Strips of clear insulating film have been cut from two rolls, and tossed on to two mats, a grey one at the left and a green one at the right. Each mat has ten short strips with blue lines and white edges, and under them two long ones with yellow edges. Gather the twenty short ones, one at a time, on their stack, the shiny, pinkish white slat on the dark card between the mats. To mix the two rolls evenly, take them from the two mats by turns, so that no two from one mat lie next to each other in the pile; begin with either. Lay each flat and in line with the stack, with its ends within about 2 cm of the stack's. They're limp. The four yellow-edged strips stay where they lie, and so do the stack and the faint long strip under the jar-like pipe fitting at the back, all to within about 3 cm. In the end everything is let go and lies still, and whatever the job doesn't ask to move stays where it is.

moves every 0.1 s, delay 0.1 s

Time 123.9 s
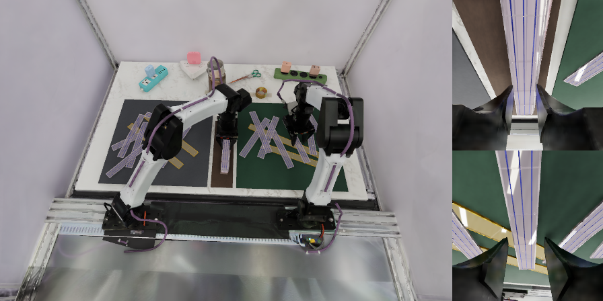C561 R574719379500600498596500527044 L500714371498600498600502493027

L501498500
L501498500500500499490
L501498500
L501498500500500499504
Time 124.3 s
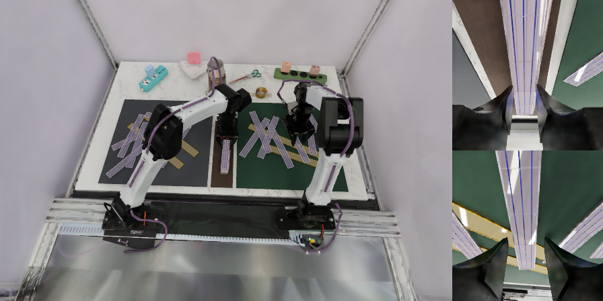C561 R574719379500600498596500527044 L500714371498600498600502493027

L501498500
L501498500500500499490
L501498500
L501498500500500500504
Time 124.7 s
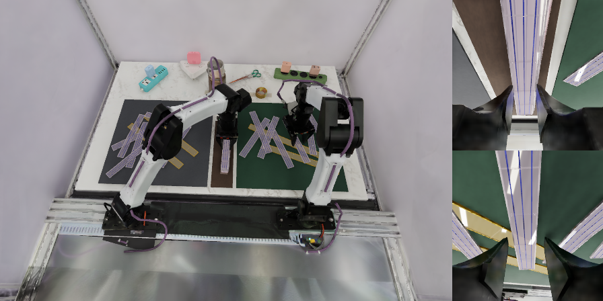C561 R574719379500600498596500527044 L500714371498600498600502493027

L501498500
L501498500500500500490
L501498501
L500498501500500500504
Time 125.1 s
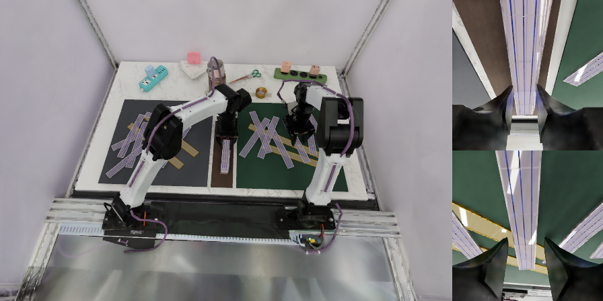C561 R574719379500600498596500527044 L500714371498600498600502493027

L501498501
L501498501
R500501500500500500475 L502498501501500499518
R500501500500500501475 L501499501501500500518
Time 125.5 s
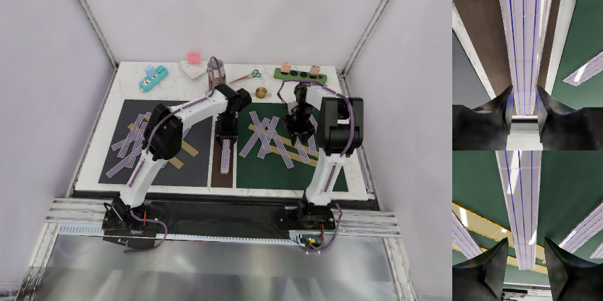C561 R573719379500600498596501527039 L500714371498600498600502493029

R501501501501500500481 L501499501500500500515
R503501501501500499494
R503501501501500499494
R503501502501500499494 L498502498
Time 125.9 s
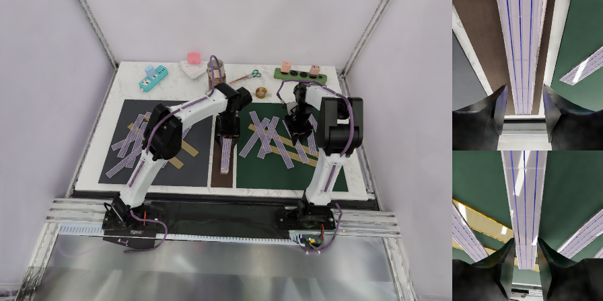C561 R573719379499600498596502527027 L501712372499600500600501493044

R503501501501500499504 L497503497
R502501501 L497498497
R502501501501500499490 L497493497
R502496501 L496483499
R502491501501500499504 L496474500500499500500
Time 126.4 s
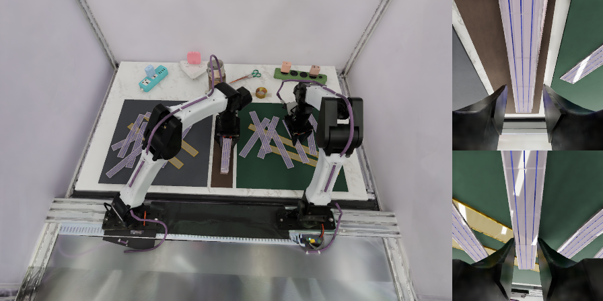C561 R573719379499600498596502527027 L501711371499600499600501493044

R502476501 L486477506500493500500
R502461501 L475485508498487502500
R500443501 L457490518498477502500
R499427500 L441492528499468501500
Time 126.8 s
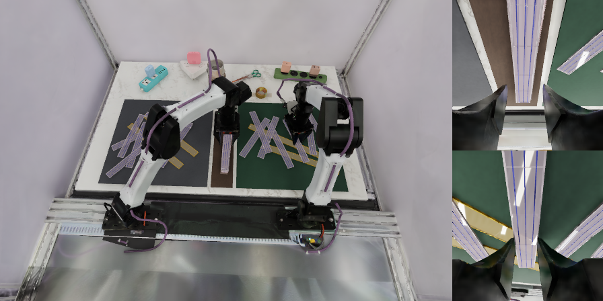C561 R573716381500600499596501527027 L498706374499600500600501501044

R488427492500502500500 L427496536499459501500
R479431484499504500500 L424497543501453500500
R458446475498508500500 L425499547503451499500
R442459471497511500500 L425501546502450499500
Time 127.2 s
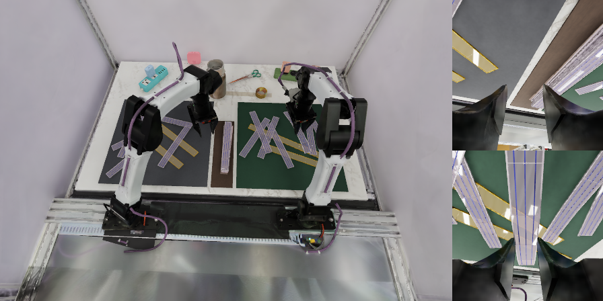C561 R569702383500600501596500526027 L474704385498600497590503543044

R426469470498515500500 L426503545502451499500
R419473470499519500500 L426503544502451500500
R416475472501522500500 L432505540501454500500
R415476474502524501500 L438506536501457500500
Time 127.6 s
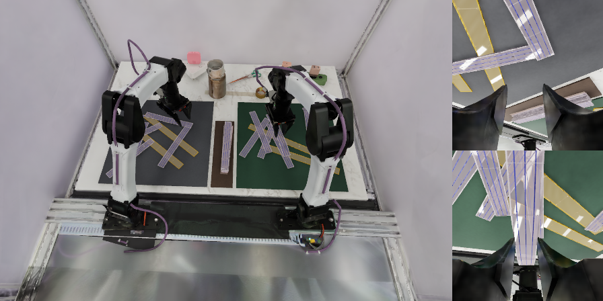C561 R544700376501600498598500519027 L450704399499600498559502581044

R423479478501524501500 L453507530501466500500
R430484480500523500490 L465511524500474500500
R447489483498521500504 L480514514498484500500
R461491484497518499500 L490515508497490500500
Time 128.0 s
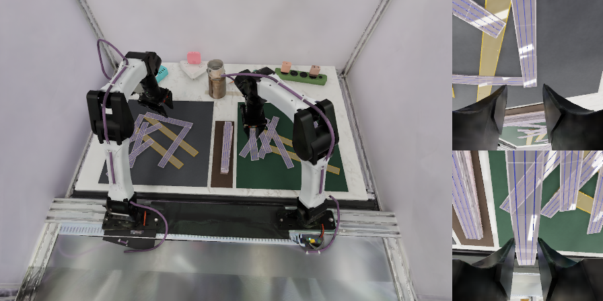C561 R520699372499600501600501505027 L437703407500600501532499595044

R479488487498514499500 L495513504497495500500
R490484491498510499490 L496511503497497500500
R498484493499507499490 L496511501497498500500
R501484493499505499504 L496512500497498500500
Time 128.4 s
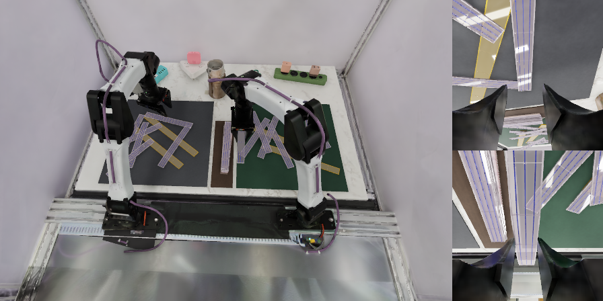C561 R514699371500600500600500495027 L437703408500600501530499596044

R502485492498503499500 L496512499496498500500
R502485492 L496511499497498500500
R502485492 L496508499
R502487493 L498503499
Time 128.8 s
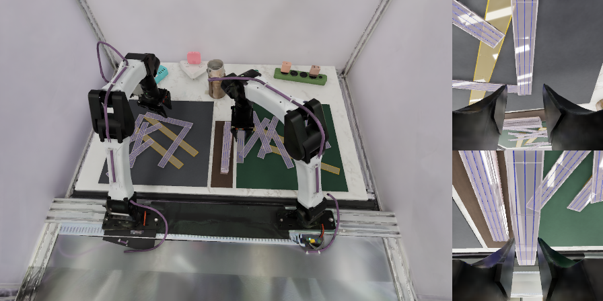C561 R514698371500600500600500493027 L436706408500600498528502596044

R502490493
R502493494
R501495497
R500495499
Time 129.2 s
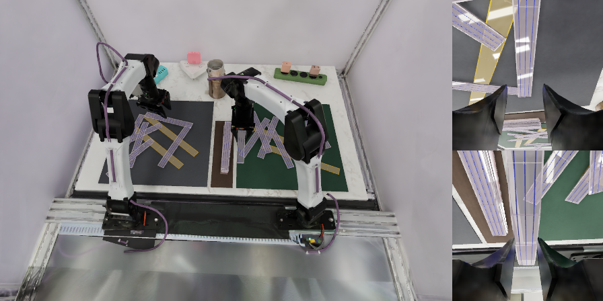C561 R515697369502600497600498492027 L436706408500600498527502596044

R499496501
R499496501
R499497501
R499497501 L501498501
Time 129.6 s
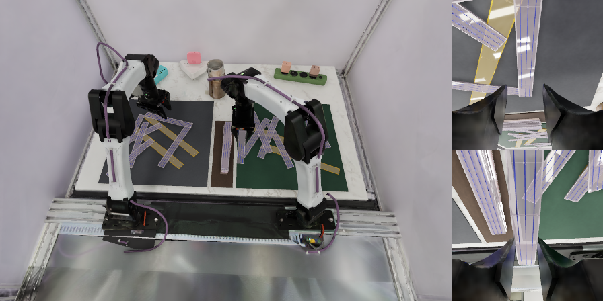C561 R515696369502600497600498492027 L436707408500600497527503596044

R499497501 L501497502
R499498501 L501497502
L501497502
L501497502
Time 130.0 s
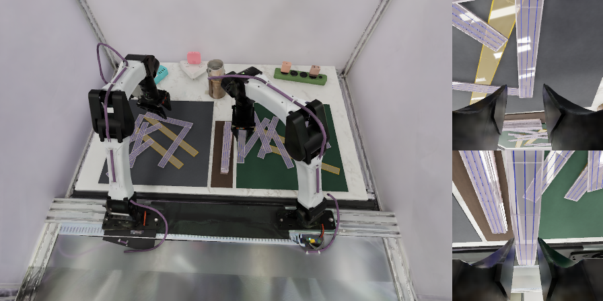C561 R515695369501600498600499492027 L436707408500600498527502596044

R499502501 L501497501
L501497501
L500497501
L501497501
L501497501
L501497501
L500497501
R496501501 L501501501
R492501501 L501505501
R480502503 L504513501500501500500
R469504505 L505521499
R464512506 L506527498
R466522502496500497500 L507530497
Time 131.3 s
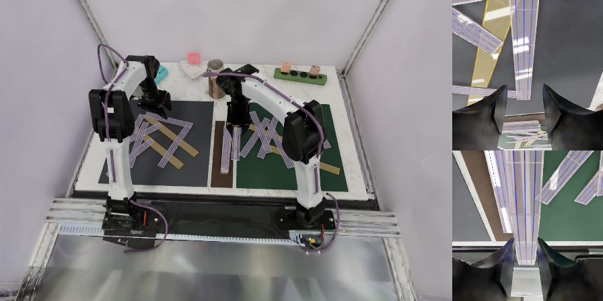C561 R506693372497600504600503495027 L436710408500600499528501596044

R479529499495501496500 L506526499
R488531498495502496500 L504523499
R495532498497502497500 L502520499
R498535499497502497500 L500520497
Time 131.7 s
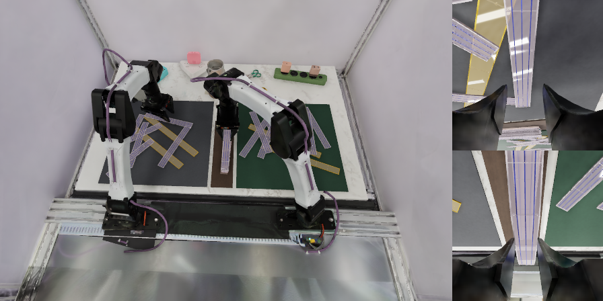C561 R500698372498600501600502495027 L438713409500600500528500596044

R500540498497502497500 L500519496
R500540498497502497500 L500519495497501501500
R499536499498501498500 L500518495497501501500
R499533500498501498500 L500519494496501501500
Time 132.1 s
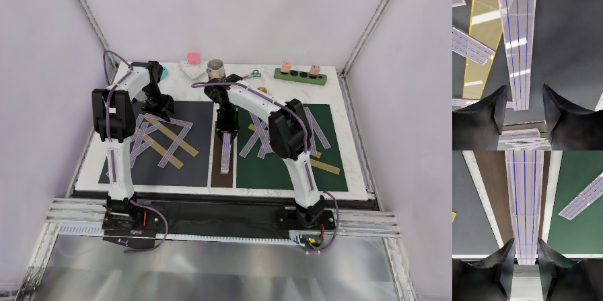C561 R501705371499600501600501495027 L438715409500600501528499596044

R499527500498501498500 L500517494496501501500
R500523499498501497500 L500517494496501501500
R502520497497501497500 L500517494496501501500
R503519496496501496500 L500517493496501501500
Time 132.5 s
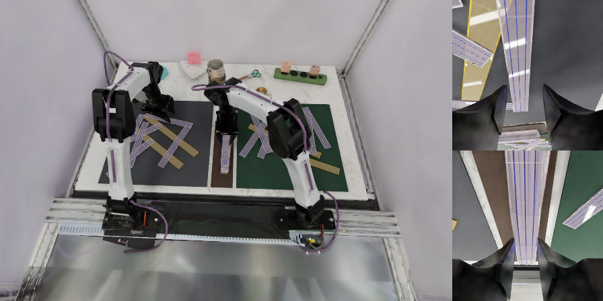C561 R500708372497600502600503495027 L438715410500600502528498596044

R504519495496501496500 L501517493495501501500
R503518495496501496500 L500517493495501501500
R503516495497501496500 L500515494496501501500
R503510497498501497500 L499514494496500500500
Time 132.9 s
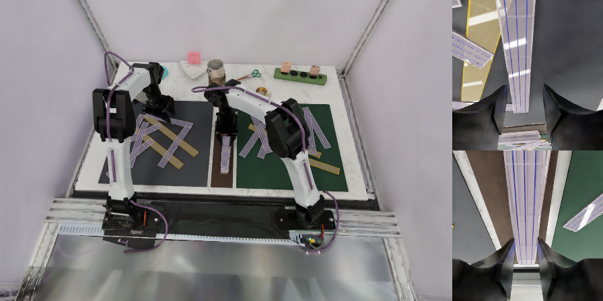C561 R500711372500600499600500494027 L438716409500600501528499596044

R501504498 L499511495497500500500
L499506498
hold
hold
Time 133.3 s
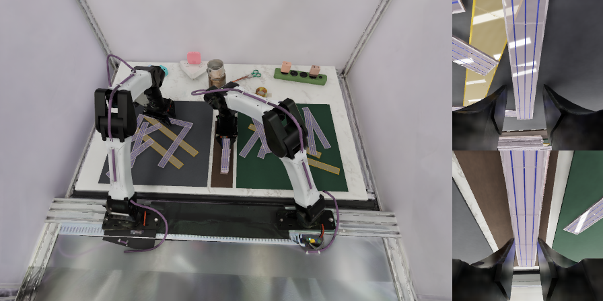C561 R500713371501600498600499493027 L438719407500600498528502596044

hold
R502499501
R501499501
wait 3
R501499500500500500514 L500500501500500500476
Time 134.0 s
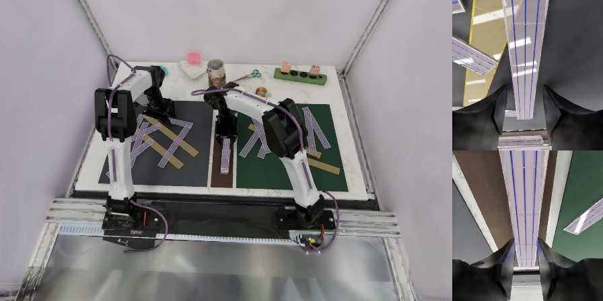C561 R500713371501600499600499493027 L438719407500600498528502596044

R500499500500500501514 L500500501500500500476
R500499501500500501512 L500500501500500500482
L499500499499500500494
L499500499499500500493
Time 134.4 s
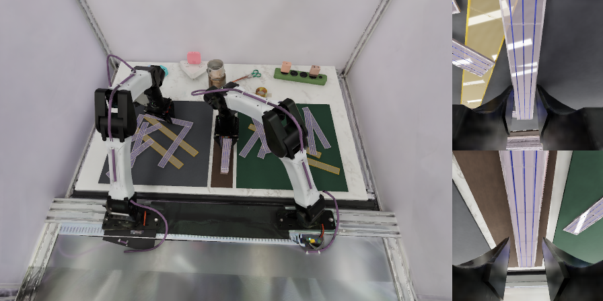C561 R500713371501600499600499493040 L438719408500600499528501596027

L500500499499500500493
hold
R500494500
R500489500
R501479500 L499495499
R502469501 L500490499
R512467504 L500475499
R522471505 L500460499
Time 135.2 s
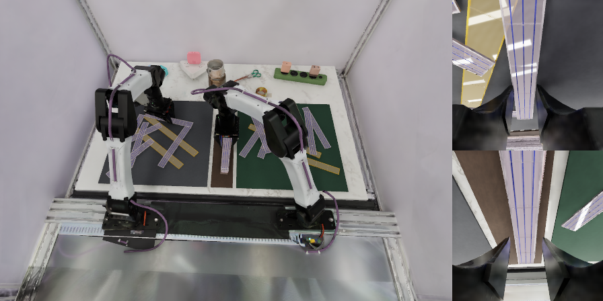C561 R500710371501600499600498493040 L438719408500600497528503596027

R544477508 L501443500501501500490
R561482511 L502433499
R576486513 L510437489501508500504
R581489517 L517445480500515500500
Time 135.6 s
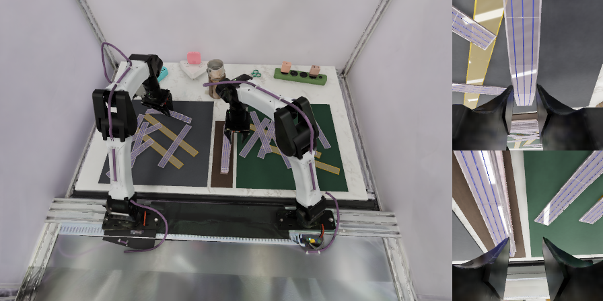C561 R517706373503600496599497490040 L439703410500600500529500596027

R582491519502497502500 L532463465498527500490
R582493520503495503500 L544471457499537500490
R582494521503494503500 L555475451502547499504
R582494520504494502500 L561476445504554498500
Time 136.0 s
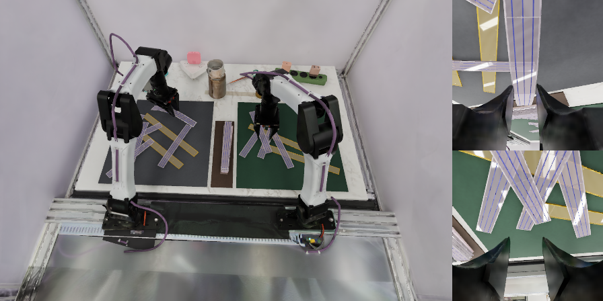C561 R544705378502600495599497487040 L451700400498600493556507583027

R583495520504494502500 L564475444506557497500
R583495519504493502500 L565477449507559496490
R579497518503493501500 L561482456507556495490
R574500519503493501500 L556486460507553495504
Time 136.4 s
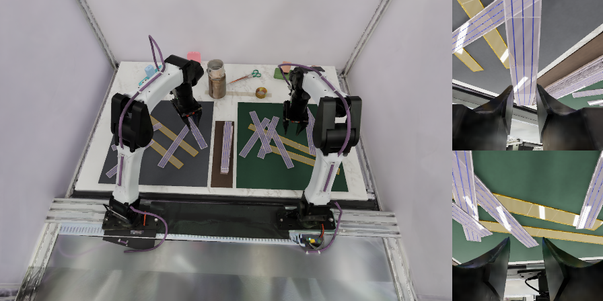C561 R571705382501600496599499486040 L473698381496600492592507538027

R558502520503493501500 L542489469506543495500
R547506517501493501500 L533490476506535495490
R529505511500494501500 L519489489505523495490
R517502509501494501500 L510490497505514496504
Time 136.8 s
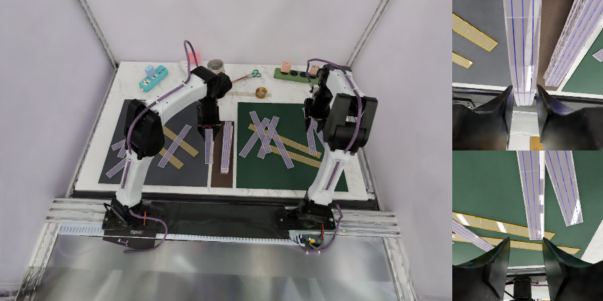C561 R588706386500600498599500488040 L485698370495600494600505499027

R506499507501495501500 L505490503505507496500
R503498507501497501500 L503490505505503496500
R502498507 L503490505505502496490
R502499506 L503490505505501496490
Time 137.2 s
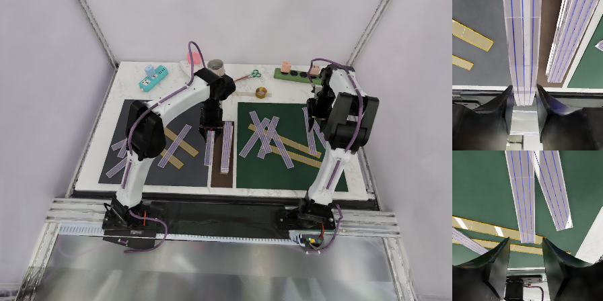C561 R589706387500600498600500491040 L485698369495600494600504494027

R501500505 L504490505505501496504
R501500504 L503490505505501496500
L503490504505501496490
L502490503504500497490
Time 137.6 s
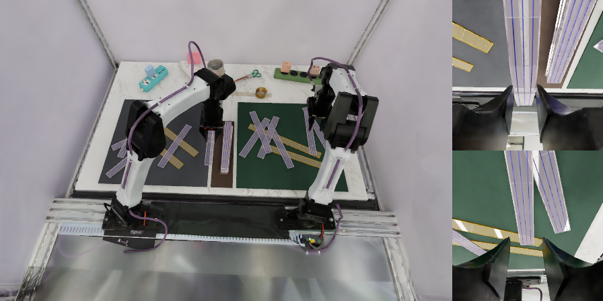C561 R590706389500600499600500492040 L486698370497600496600503493027

L501490501503500497504
L500492500
L499497500500500500490
hold
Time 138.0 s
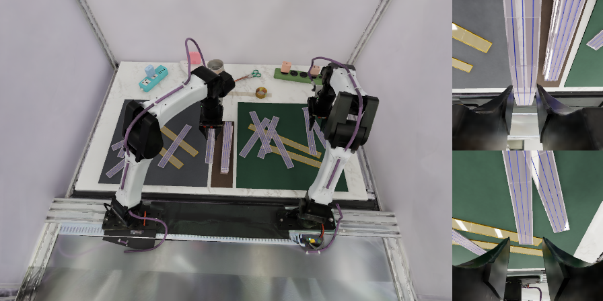C561 R590706388500600498600500492040 L486694370500600499600500493027

L499503499499500501504
L500503500
L500503500499500501490
L499503500
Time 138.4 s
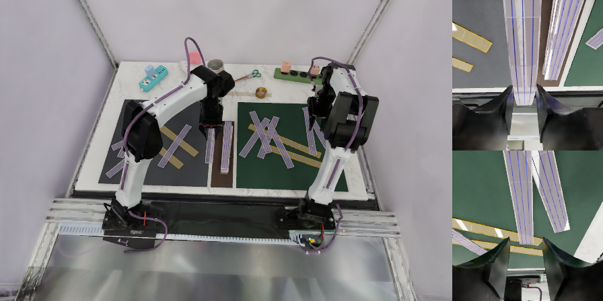C561 R590706388500600498600500492040 L486694370500600499600500493027

L500503500499500501504
L500503500
L500503500499500501490
L500503500
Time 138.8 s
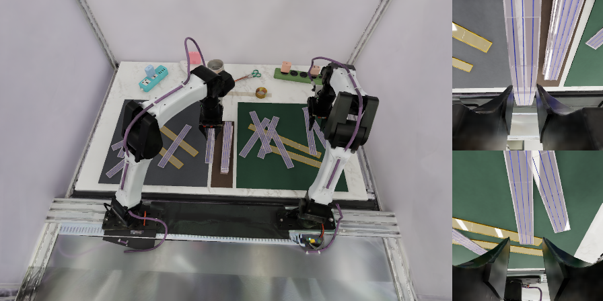C561 R590706388500600498600500492040 L486694370500600499600500493027

L500503500499500501504
L500502500
L500502500500500500490
hold
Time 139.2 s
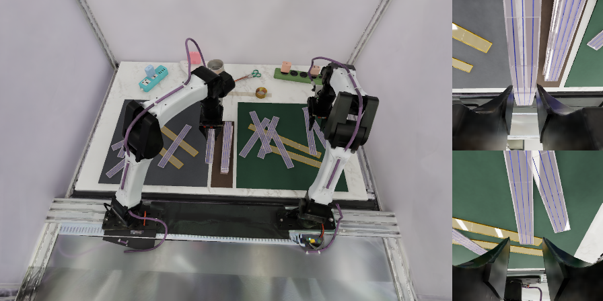C561 R590706388500600498600500492040 L486695370499600498600501493027

L500498500501500499504
hold
R500504500 L504498501
R499508500501499499500 L509498501501500500490
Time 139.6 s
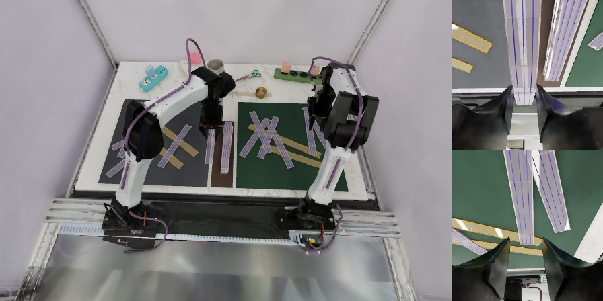C561 R590706388500600498600500492040 L486695370499600498600501493027

R498516500 L521500503
R497524498500497500500 L531501505500500500504
R497529497500497500500 L536509503
R498530499500496500500 L534515500498498502490
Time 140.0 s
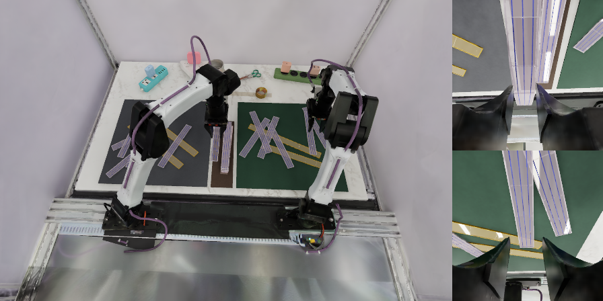C561 R590710387500600498600500492040 L495695373501600501600499490027

R498526501500497499500 L521519497497497502490
R498523501 L512520497498496502504
R498519500 L504522497498497501500
R498516498 L502526499499497501500
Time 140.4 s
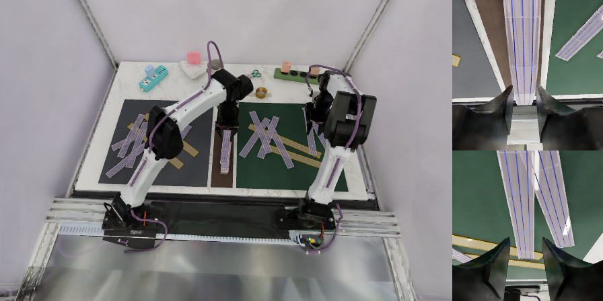C561 R590715388500600499600500493040 L500700372499600499600501490027

R498514498 L501530500499497501490
R498514497 L504526502501497499490
R498514496 L505520504502498498504
R498514496 L505516504503498497500
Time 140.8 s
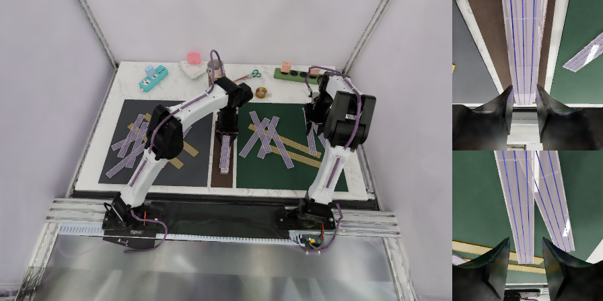C561 R590716389500600500600500493040 L500709371496600496599504491027

R498513495 L504509504503498497490
R498512496 L504505503502498497490
R498511495 L504498504503498497504
R498510495 L504497503502498497500
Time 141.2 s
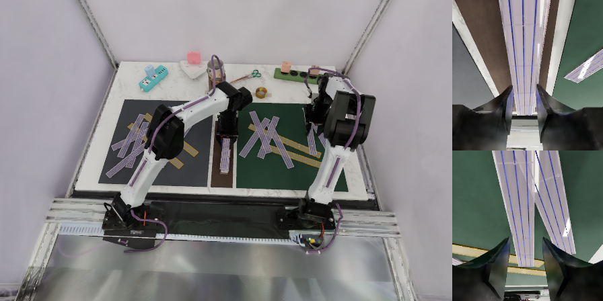C561 R590717389500600500600500493040 L500712371496600496599503491027

R498510495 L504497503502498497490
R498510495 L504497503502498497490
R498508496 L504497503502498498504
R498505498 L503497503502498498500
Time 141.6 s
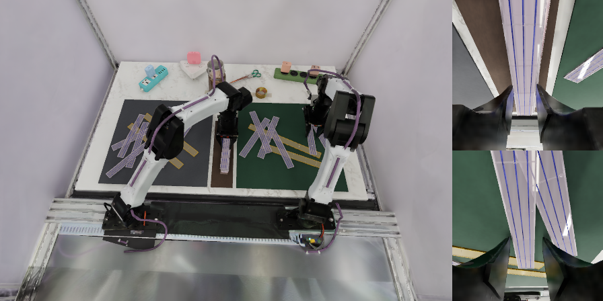C561 R590719387499600498600500494040 L500713371497600497600503491027

L503497502
L501497501501499499490
L500497500
L499497499500500500504
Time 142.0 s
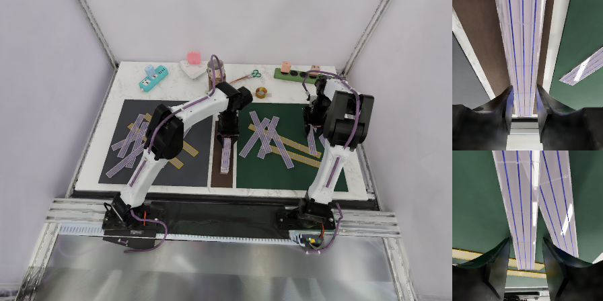C561 R589719387501600498600499495040 L501713372499600498600501493027

L498497498
L498497498499501500490
L498498498
L498499498499501501504
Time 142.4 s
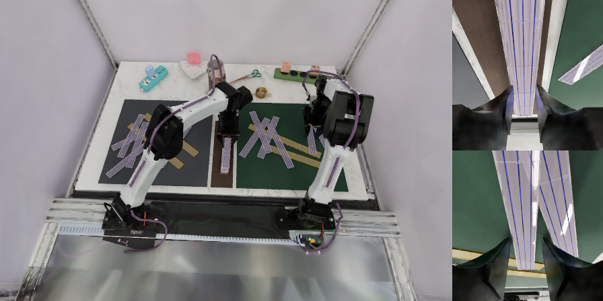C561 R589719387501600498600499495040 L501712372499600499600501493027

L498500499
L498500499500501501490
L498500499
L498500499500500501504
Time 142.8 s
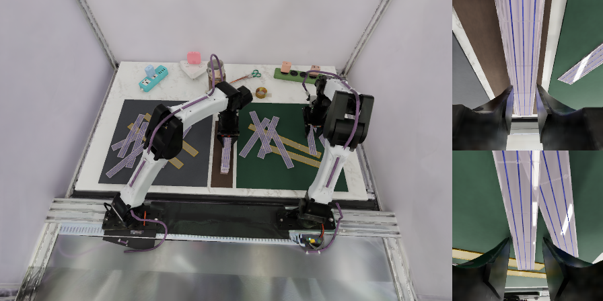C561 R589719387501600498600499495040 L501712372499600499600501493027

L499500499
L499500499499500501490
hold
L499500499500500500504
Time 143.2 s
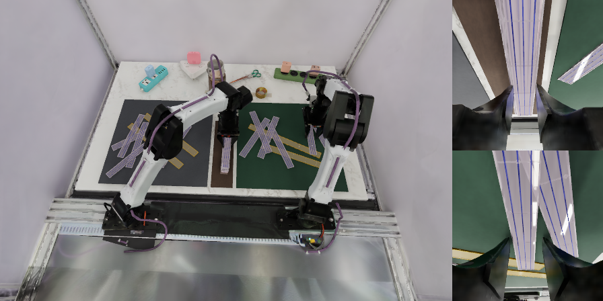C561 R589719387501600498600499495040 L501712372499600499600501493027

hold
hold
L500500500500500500490
R500500500501500501480 L500500501500500500518
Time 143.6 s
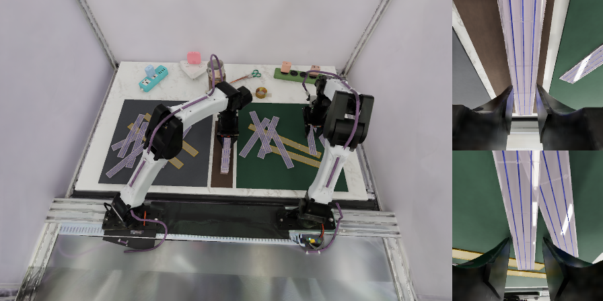C561 R589719387501600498600499495040 L501712372498600498600501493027

R500501500501500501480 L500500501500500500518
R500501500501500501484 L501500500500500500516
R499501499500500501493
R499501500500500501493
